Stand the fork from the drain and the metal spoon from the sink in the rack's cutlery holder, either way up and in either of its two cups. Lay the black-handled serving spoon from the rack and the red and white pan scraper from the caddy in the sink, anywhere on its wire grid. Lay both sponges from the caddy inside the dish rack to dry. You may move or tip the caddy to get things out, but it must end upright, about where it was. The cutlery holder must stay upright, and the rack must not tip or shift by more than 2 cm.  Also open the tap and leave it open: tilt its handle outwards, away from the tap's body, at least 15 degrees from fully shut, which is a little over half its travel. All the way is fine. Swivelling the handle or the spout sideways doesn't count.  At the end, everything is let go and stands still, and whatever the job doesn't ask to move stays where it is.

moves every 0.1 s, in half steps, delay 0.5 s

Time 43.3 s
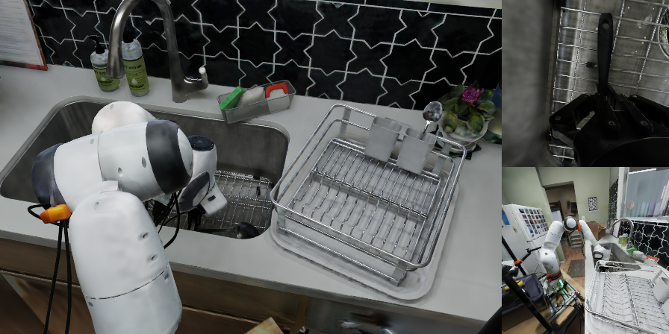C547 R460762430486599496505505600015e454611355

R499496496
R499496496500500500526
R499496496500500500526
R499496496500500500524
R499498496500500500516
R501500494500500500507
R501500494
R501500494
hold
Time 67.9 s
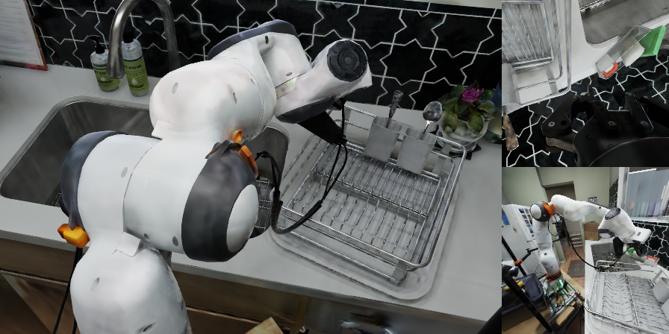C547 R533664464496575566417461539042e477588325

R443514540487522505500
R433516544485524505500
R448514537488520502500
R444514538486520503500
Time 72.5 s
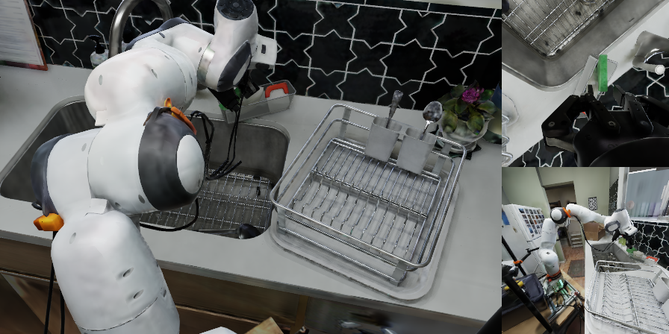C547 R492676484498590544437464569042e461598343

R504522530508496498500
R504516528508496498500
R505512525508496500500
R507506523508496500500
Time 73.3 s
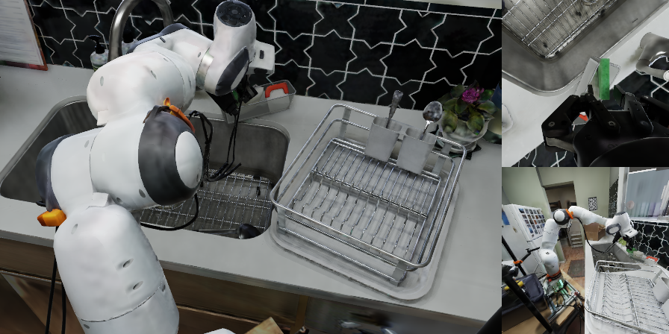C547 R491681486497590544436465569042e460601346

R504504511
R501502506
hold
hold
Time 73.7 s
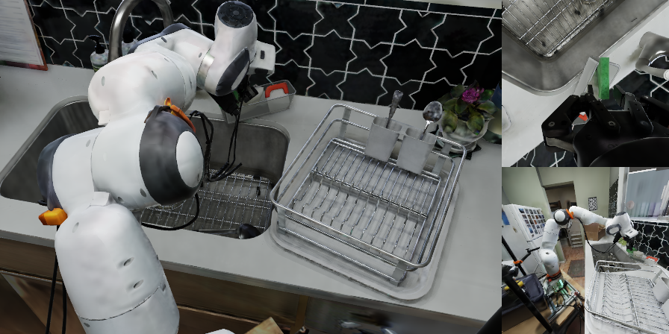C547 R491681488497589545436463567042e460601346

hold
hold
R500500498500500500460
R500500498500500500460
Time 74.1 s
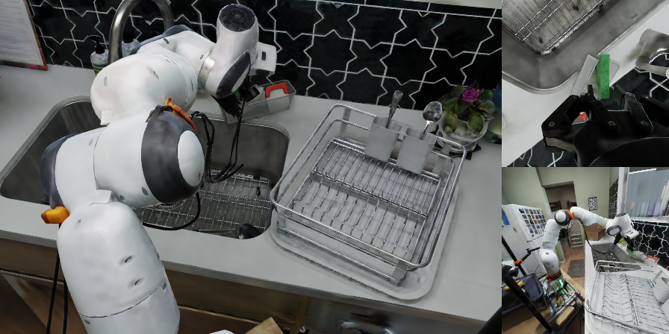C547 R492682489497588547435463566042e460602347

R500500498500500500462
R500500498500500500471
R500500498500500500480
R500500498500500500489
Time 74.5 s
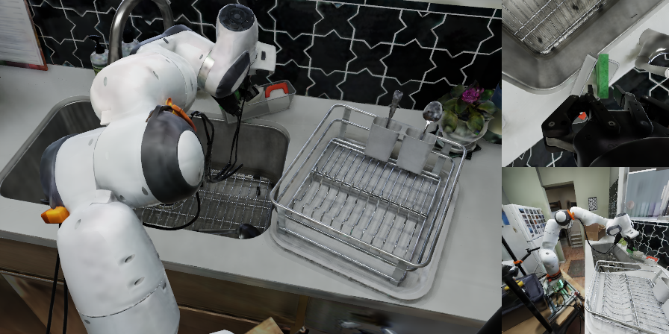C547 R492681489497588547435463566038e460602347

R500500498500500500495
R500500498500500500495
R500500498500500500495
hold
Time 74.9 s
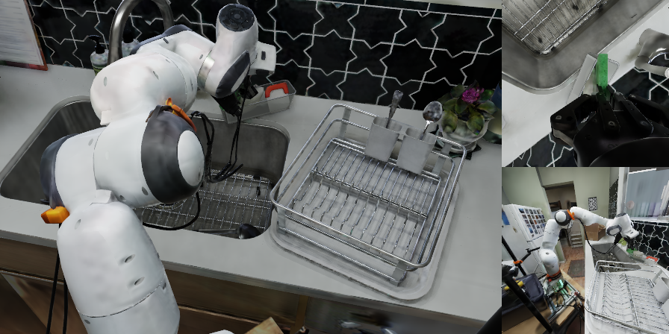C547 R492681489497588547435462566006e460602347

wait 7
R494466499
R486432501498500502495
R494390489500506512495
R503364473500512522495
R531364443502520530495
R555378419501524536495
R565414407501524535495
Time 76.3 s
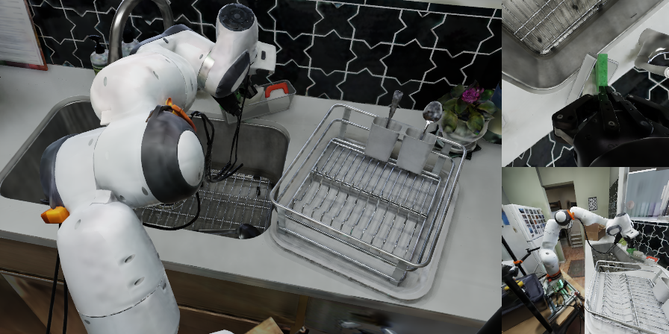C547 R491679490497588548435462566005e461601346

R564446405500522531495
R557466409500520529495
R531484432499514523495
R532490436500514520495
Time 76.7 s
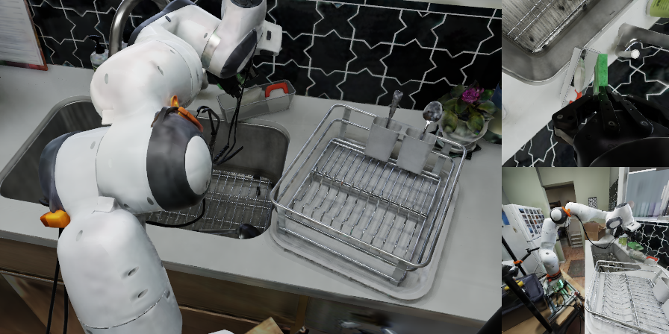C547 R495660487491584553444452567005e465596340

R540490437502516520495
R553488432504518520495
R542488447503514516495
R546488444504514518495
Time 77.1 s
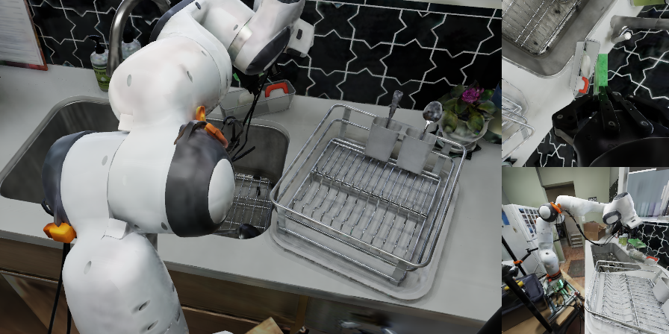C547 R506651476486582556456444570005e472590330

R550488443506516517495
R561488437506518519495
R545492450505514515495
R546492446505514515495
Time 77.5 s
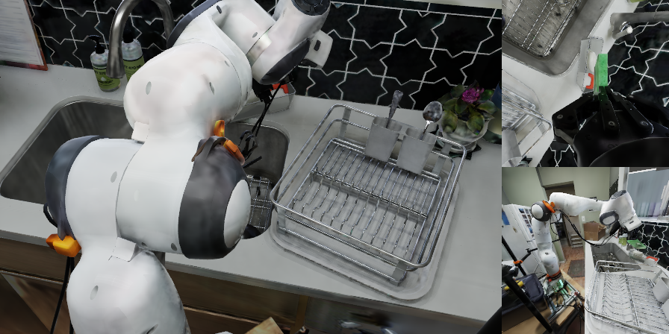C547 R514650469484580558464440572005e476587323

R550494445505514515495
R559496439508514517495
R545496452505512515495
R548498447507512515495
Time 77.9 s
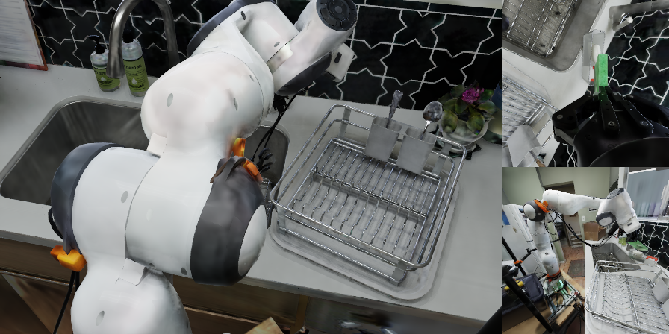C547 R523648461484577562473437572005e480585316

R550502447507512515495
R561506439509514514495
R545504452507510513495
R547510450507512513495
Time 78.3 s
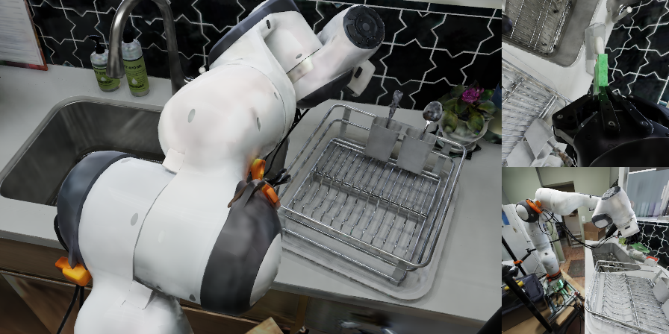C547 R532648454484574565482433572005e483584310

R548514447509514514495
R557520441509516516495
R541516453507512513495
R541526453509514513495
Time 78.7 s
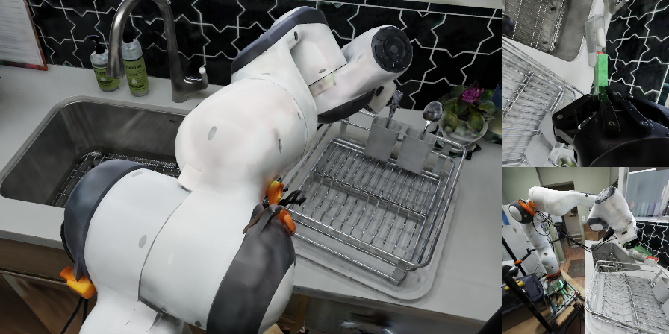C547 R541648447484571568490430571005e486584305

R540536457509518514495
R547550452511520516495
R535540462509514513495
R527550474508518511495
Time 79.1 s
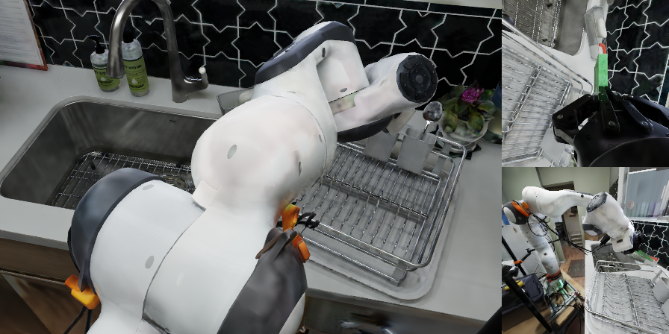C547 R549651439485568572500427569005e488584301

R520560488508522511495
R517578494510526510495
R512592510507526507495
R511592522503524504495
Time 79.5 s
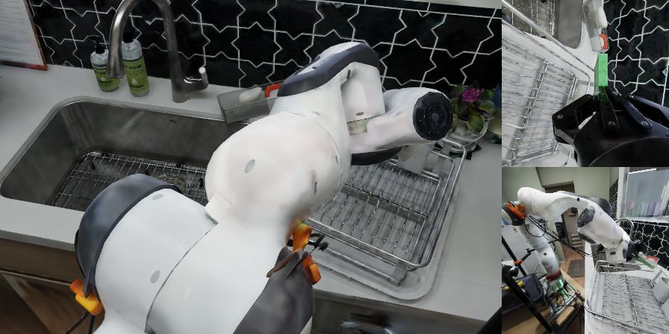C547 R556657433487564576511425565005e489584299

R508582531500522498495
R511568534497518496495
R514556528497512495495
R517542521497508495495
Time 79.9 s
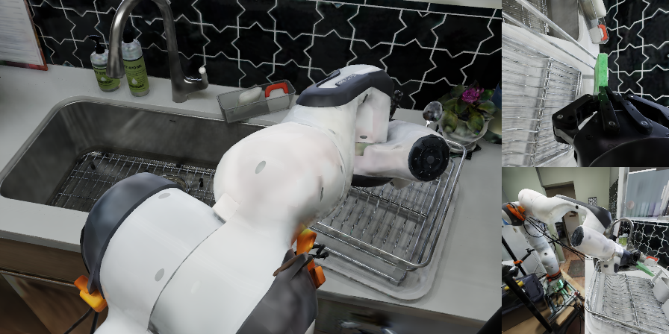C547 R558666431493558582523421557005e489584302

R518528517499504496495
R514516518
R514510518
R513508516
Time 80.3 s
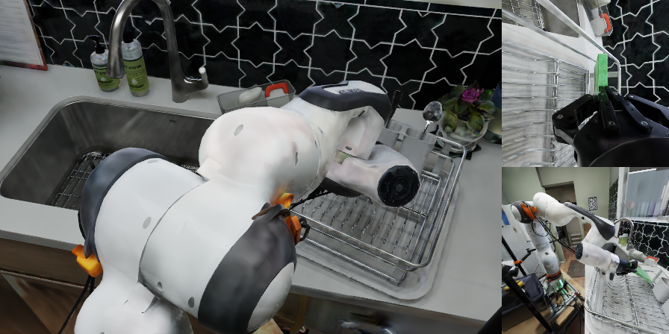C547 R557679434500557582529421554005e485585312

R515508515
R515508513
R513506514
R513502514
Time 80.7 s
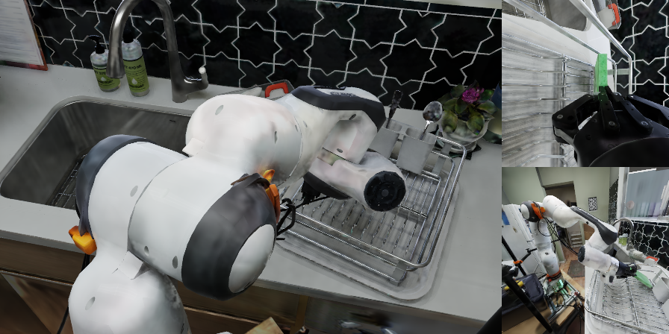C547 R557684434503558581530422555005e482586319

R511500512
R510498510
R510498510
R510498510
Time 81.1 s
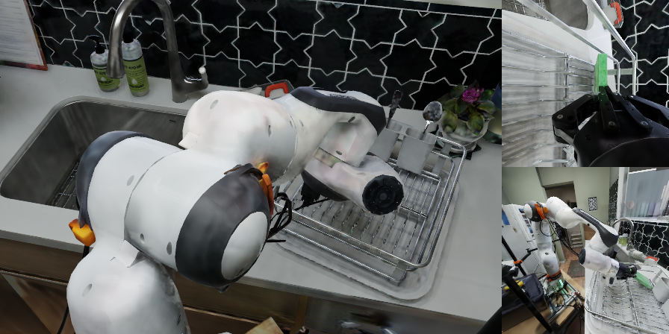C547 R558686435503558582530422555005e481587321

R510498510
R510498508
R507498507
R503498505
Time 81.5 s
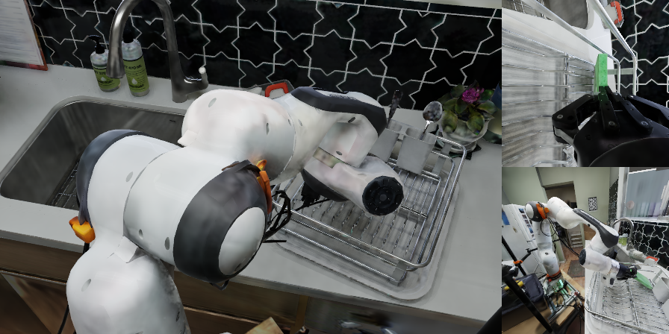C547 R558686435503558582529421555005e480587323

R501496504
R500496502
R500496500
R498496498
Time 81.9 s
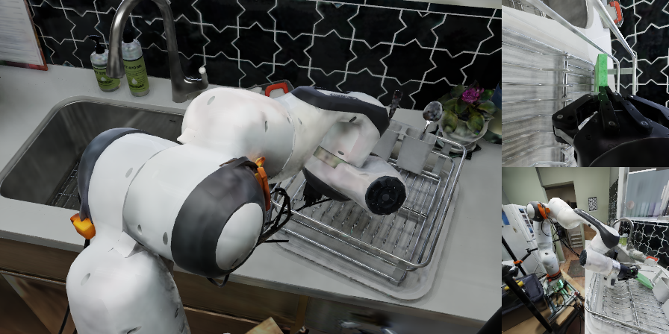C547 R559687436502557582529421554005e480587324

hold
hold
hold
hold
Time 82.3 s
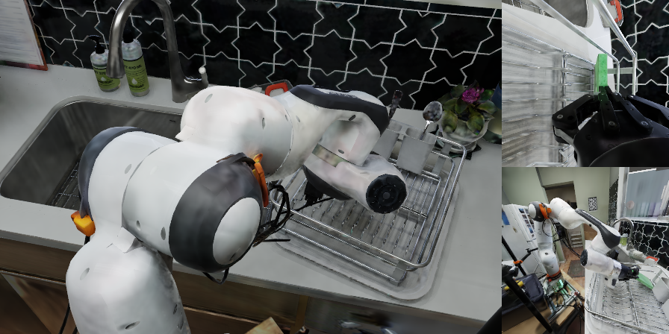C547 R559686436503557582528421555005e479588325

hold
R498496498
R498496498500502502539
R498498498500502502539
R498498498500500500537
R498500498500500500527
R498502498500500500519
R498504498500500498510
R498504498
R498504498
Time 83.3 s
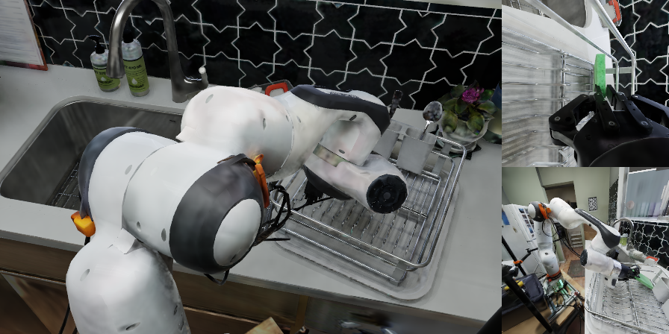C547 R559686437503557582529421554026e480588325

R498504498
R498504498
hold
hold
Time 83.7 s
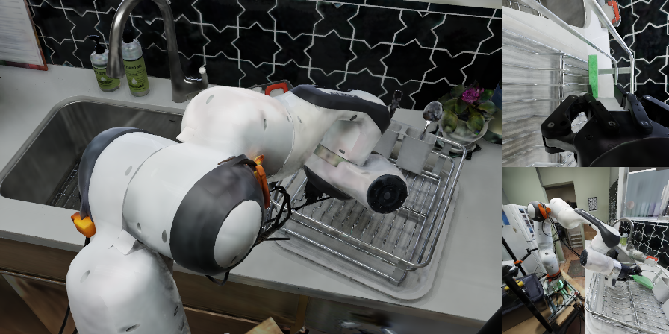C547 R559686437502557582530421554045e480588325

hold
hold
hold
hold
hold
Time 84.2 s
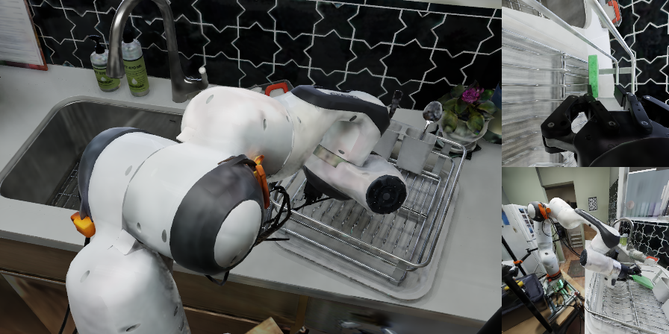C547 R559686436503557582530421554045e480588325

hold
R494476479498498498500
R490454459495496497500
R462428483490484490500
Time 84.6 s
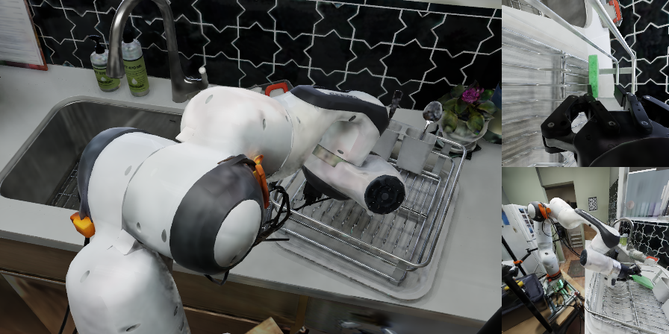C547 R559686436503557582529421554045e479588324

R438406515487476488500
R420404549485470485500
R410412569480468482500
R415438574480472480506
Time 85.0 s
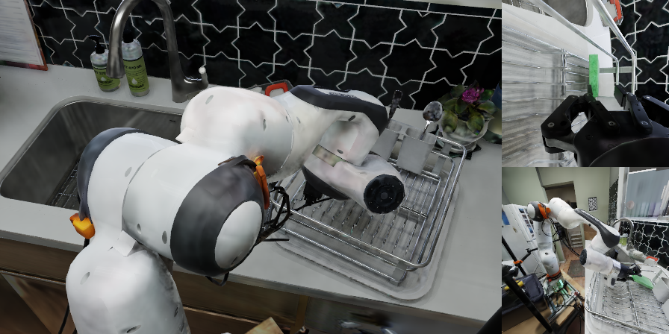C547 R560685435505559580526422556045e481587321

R427458574480476480506
R442476567480482480500
R448494566478484480507
R448506568478484480507
